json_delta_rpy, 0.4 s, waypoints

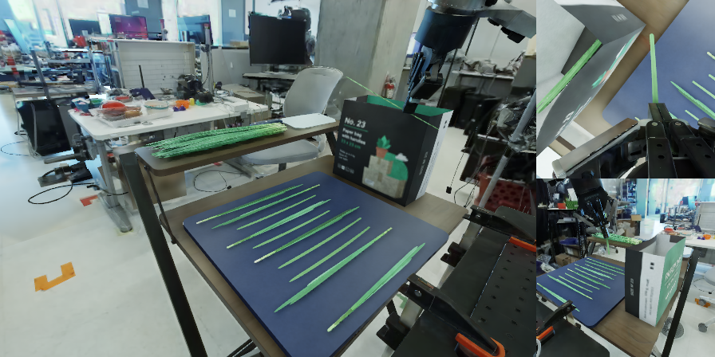R 528 -112 258, 20 -18 -96, -58 77 -27, 5. Camera 290 437 361, 68 -57 -46, -62 -78 4

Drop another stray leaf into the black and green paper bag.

{"arm": {"position": {"x": 39.9, "y": -82.9, "z": 48.7}, "rotation": {"roll": 10.8, "pitch": -8.8, "yaw": -24.0}, "grip": 0.00}}
